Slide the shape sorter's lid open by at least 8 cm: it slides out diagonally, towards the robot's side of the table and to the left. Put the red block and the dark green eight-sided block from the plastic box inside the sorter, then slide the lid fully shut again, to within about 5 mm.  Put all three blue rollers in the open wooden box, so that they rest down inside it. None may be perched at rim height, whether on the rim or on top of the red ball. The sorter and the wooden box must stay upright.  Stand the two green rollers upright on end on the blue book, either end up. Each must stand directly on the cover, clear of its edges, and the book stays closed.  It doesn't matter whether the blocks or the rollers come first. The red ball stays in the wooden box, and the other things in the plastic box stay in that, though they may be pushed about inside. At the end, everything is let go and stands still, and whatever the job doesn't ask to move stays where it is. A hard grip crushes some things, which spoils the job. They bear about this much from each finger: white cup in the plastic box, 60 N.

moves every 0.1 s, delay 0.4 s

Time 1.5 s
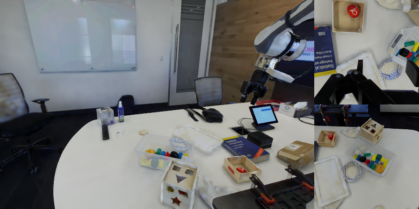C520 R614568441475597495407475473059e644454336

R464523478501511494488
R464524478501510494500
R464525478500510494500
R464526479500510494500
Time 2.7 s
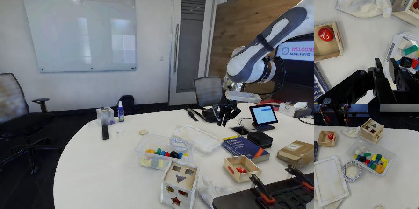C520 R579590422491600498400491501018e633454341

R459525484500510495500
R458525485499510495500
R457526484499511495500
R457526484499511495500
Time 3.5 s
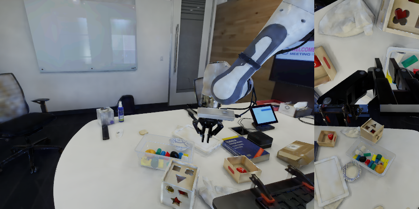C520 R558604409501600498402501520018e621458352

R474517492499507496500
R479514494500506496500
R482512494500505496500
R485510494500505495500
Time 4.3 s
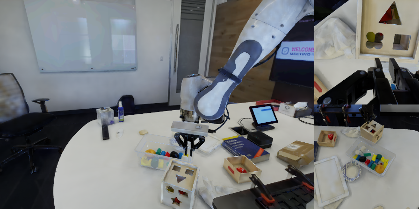C520 R540615400505600496406506533018e608465361

R494505499500503496500
R494505498500503496500
R496503499500502497500
R499502500501501497500
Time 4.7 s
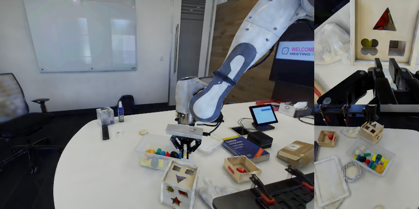C520 R537616399507600496407508536018e605467362

R501501502501501497500
R502500502
R502500502
R502499502
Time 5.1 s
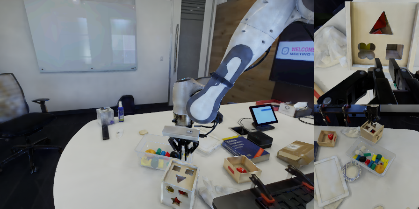C520 R535618398507600495407509537018e603468363

hold
hold
hold
hold
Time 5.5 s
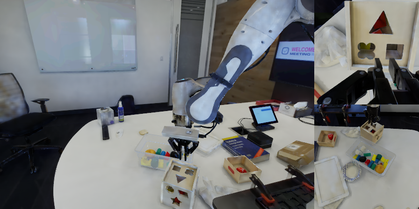C520 R535618398509600496408509538018e603469363

hold
hold
hold
hold
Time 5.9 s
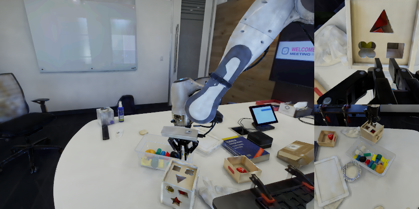C520 R535618399510599496408511538018e602469363

R498514499
R496525499
R495527499
R493530500
R492528501
R492524502
R492520502
R492516502
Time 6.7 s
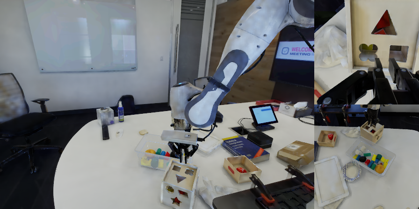C520 R536624398512599496408512538018e599472365

R493513502
R494512502
R495509501
R496509501
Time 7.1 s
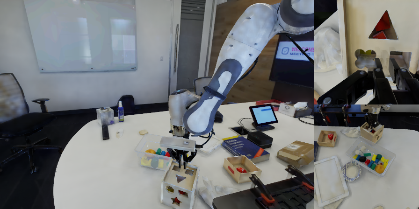C520 R535630398512599495408513538018e595476367

R496509501
R496508501
R496506501
R496505501
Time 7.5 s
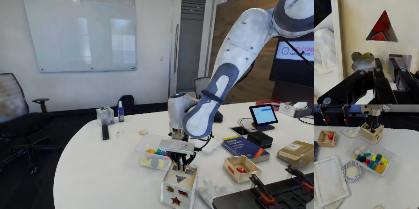C520 R534633398512599495408513538018e594478368

R496505501
R496505501
R497505500
R497505500
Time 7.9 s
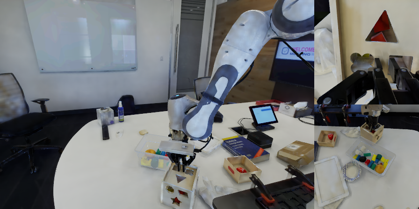C520 R534634398512599496408513538018e593478368

R498505499
R498505499
R499505499
R498505494
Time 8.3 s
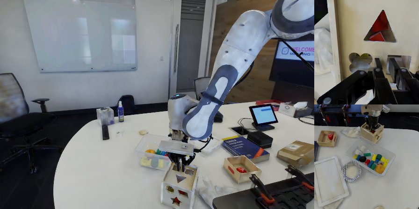C520 R534634399511599496408512538018e593478368

R497505489
R493505480
R490505471
R488505463
R488505459
R489505457
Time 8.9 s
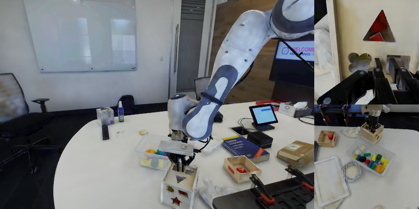C520 R533633397511599496408511538018e592478367

R490505457
R491505459
R493505462
R495505467
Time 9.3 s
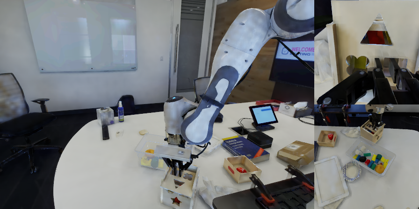C520 R528634388511599497408512538018e590478364

R498505475
R500505478498501502500
R500505480497501502500
R501505480497501502500
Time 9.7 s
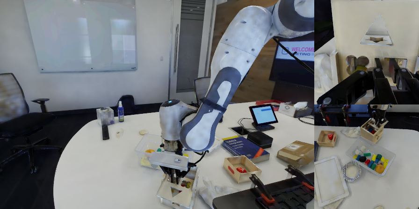C520 R525634379511599498408511537018e588478360

R501505480497501501500
R501505480
R500505479
R500505479
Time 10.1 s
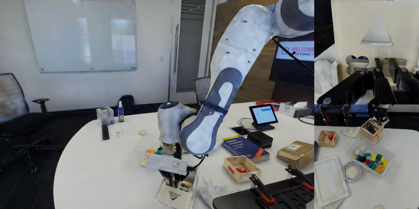C520 R523633376511599498408511537018e587478358

R501505482
R503505485
R504505487497501501500
R504505488497501501500
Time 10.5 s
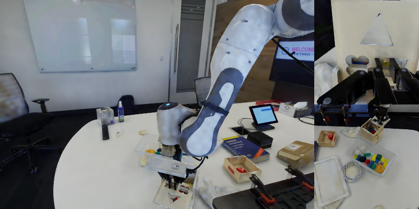C520 R522633373511599498408510537018e587478357

R504505489497501501500
R504505489497501501500
R504505489497501501500
R504505489497501501500
R506496488497501501500
R508487487497501501500
R509474504498505500500
R510460522498508500500
R511458536499510499500
R511460545499511498500
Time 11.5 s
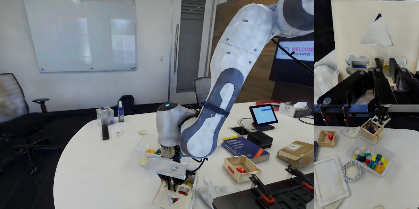C520 R522633372510599498408510537018e587477357

R510467546499510498500
R507477533498507498500
R506481531498507498500
R505481532498507498500
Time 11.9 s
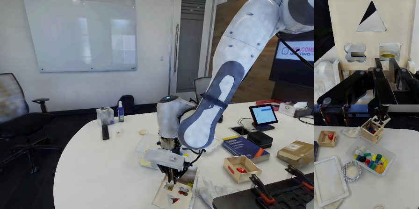C520 R522626381510599498412510546018e590475358

R504480538498509498500
R503482531498507498500
R502483533498508498500
R502485534498508498500
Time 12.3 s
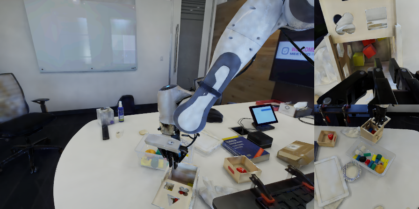C520 R524621393512599499417511554018e593473360

R501486538497510498500
R501489531497508498500
R500496533497510498526
R499503535498511498526
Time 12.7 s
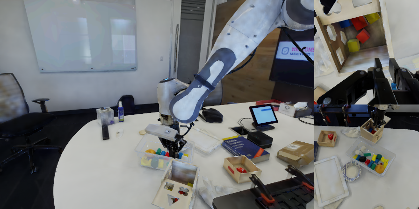C520 R524617405513599499422511561018e594474362

R499508539498513498524
R499508531498511499515
R498517528497511499506
R498525525497512498500
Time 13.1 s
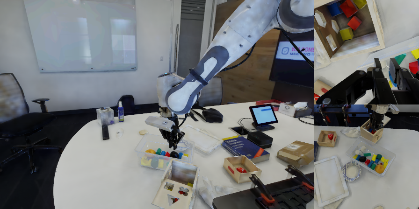C520 R525614417515599499428512568029e593476365

R497532525497513498500
R497528520497511499500
R497531518498510499500
R497534517498511499500
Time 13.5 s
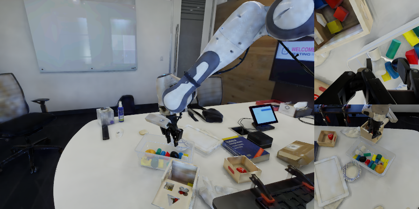C520 R525619427516599499436512576044e590482369

R496537518498511499500
R495532515498510500500
R495530514498509500500
R495525512498508501500
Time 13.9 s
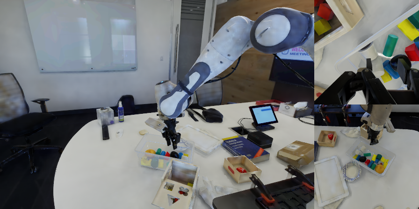C520 R526629434518598498444512582044e585491374

R495521511498507501500
R496518509498507501500
R496514508497506501500
R496511506497505501500
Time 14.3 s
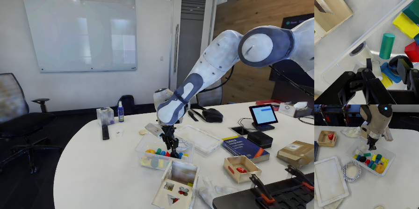C520 R525639438520598497451512586044e581499377

R497509504497505501500
R498507503497505501500
R498507501497504501500
R499506501496504501500
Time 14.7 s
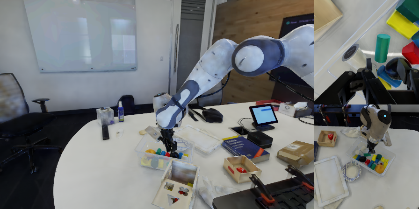C520 R525644441520598497454512588044e579505379

R499504500496504501500
R499502499496503501500
R499499498496503501500
R499498497496503501500
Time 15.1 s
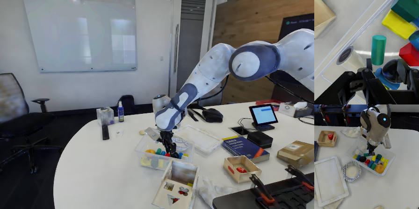C520 R525647443520598498456511589044e579508380

R500497497496503501500
R500497497496502501500
R500497497497501501500
R500498497
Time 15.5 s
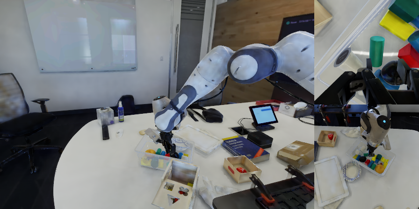C520 R524648444520598497457511590044e578509381

R499499497
R499499497
R499499498
R500499498
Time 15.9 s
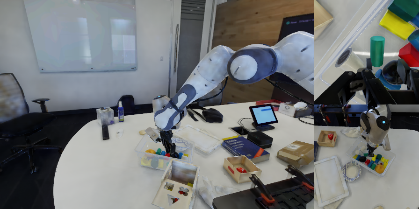C520 R525648444520598495460513591044e579510381

hold
hold
hold
hold
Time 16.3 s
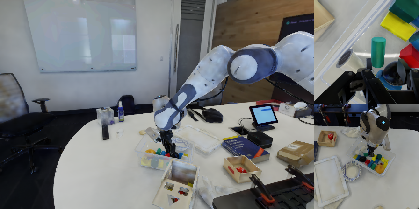C520 R524648443519598494459514590044e579510381

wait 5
R502509498
R503520496
R503520496
R503527497
R502529500
R500527501
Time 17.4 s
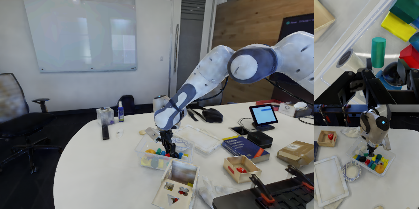C520 R525648443520598493459514590044e579510381

R500526502
R499523503
R499521504
R498519504
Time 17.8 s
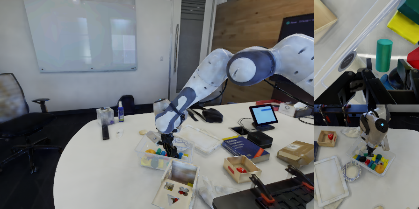C520 R526654441521598492459516590044e578512382

R498518504
R498518504
R498518505
R498517505
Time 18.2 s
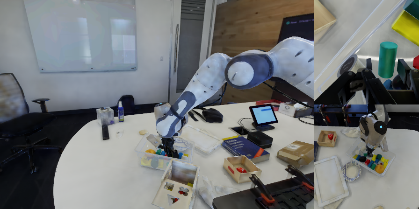C520 R528658440521598492459516590044e578514382

R497515505
R496512506
R496510506
R495509506
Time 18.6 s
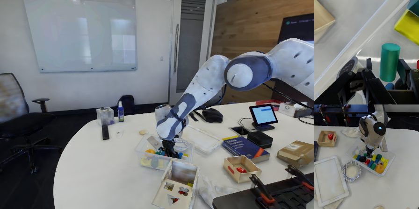C520 R528660439520598492459516590044e578516382

R496509506
R497507505
R498505504
R500502503
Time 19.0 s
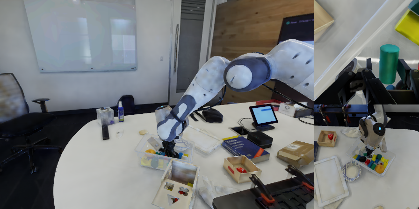C520 R528662440520598493459515590044e577517383

R500499502
R501498501
R501498500
R502498499
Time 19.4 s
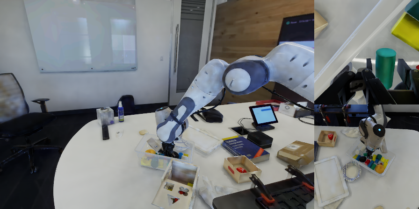C520 R527664441519598494459514590044e577519383

R502498498
R502498498
R501498498
R501498498
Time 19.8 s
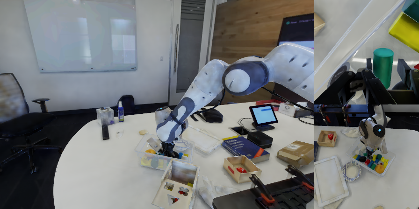C520 R527664441519598494459513590044e577519383

R501498498
R501498498
R501498498
R502499498
R502499498
R502499499
R502499499
R502499499
R501499498
R501498498
R501498499
R500498499
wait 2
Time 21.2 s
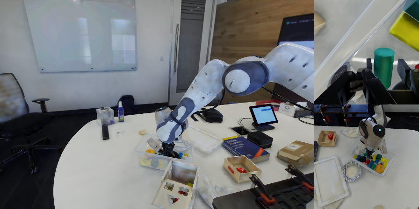C520 R527664441519598494459514590044e577519383

hold
hold
hold
R500500500500500500460
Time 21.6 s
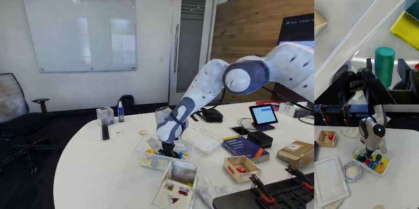C520 R527663441519598494459514590044e577519383

R500500500500500500460
R500500500500500500460
R500500500500500500468
R500500500500500500472
R500500500500500500472
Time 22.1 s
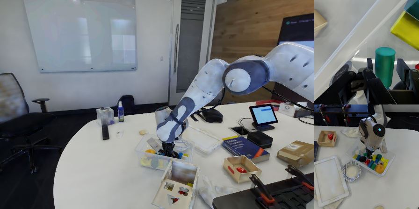C520 R527663441519598494459514590032e577518383

R500500500500500500472
hold
hold
hold
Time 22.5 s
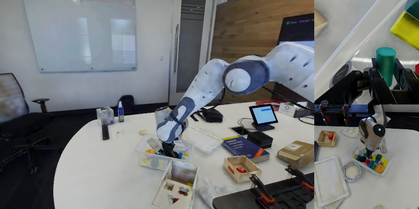C520 R527663441519598494459514590028e577517382

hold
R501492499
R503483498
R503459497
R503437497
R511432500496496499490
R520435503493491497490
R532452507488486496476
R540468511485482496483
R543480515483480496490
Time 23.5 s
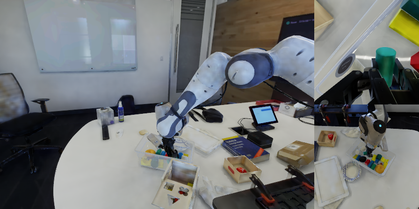C520 R527651441519598494458514590024e579510381

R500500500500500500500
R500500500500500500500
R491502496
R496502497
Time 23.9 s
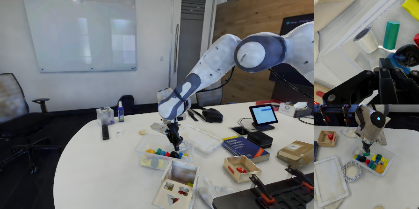C520 R538637443526595484446528579000e583501381

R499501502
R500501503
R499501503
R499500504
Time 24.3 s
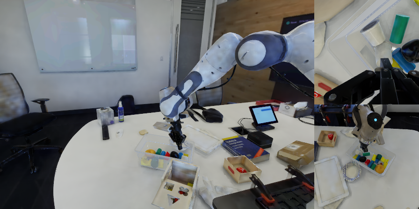C520 R538636442527595484446529579000e584500382

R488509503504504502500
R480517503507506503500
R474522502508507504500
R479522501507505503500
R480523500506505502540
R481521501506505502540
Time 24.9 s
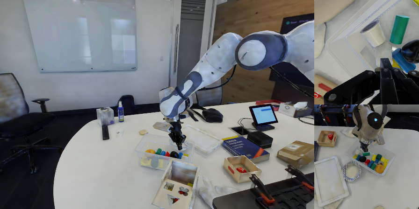C520 R537637442525595485447527581000e584501381

R481520503506505502540
R482518504505504502531
R484517505505504502522
R485516506505503502513
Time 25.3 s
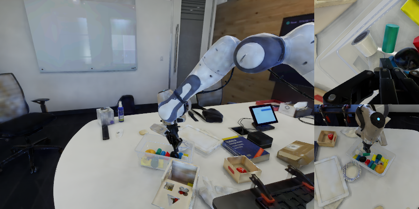C520 R532641441523597488450522584012e582502381

R485515507505503502500
R485515507504503502500
R485514506504503501500
R487512507503503501500
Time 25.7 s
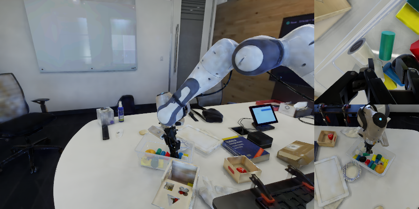C520 R529644440521597491453518586043e581504380

R489511507503502501500
R490510508503502501500
R492509508503501501500
R492509508
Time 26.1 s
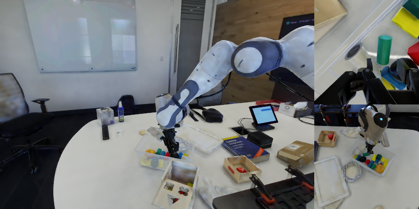C520 R527645440520598492454516587043e580505380

R492509507
R493508506
R495507504
R497504503
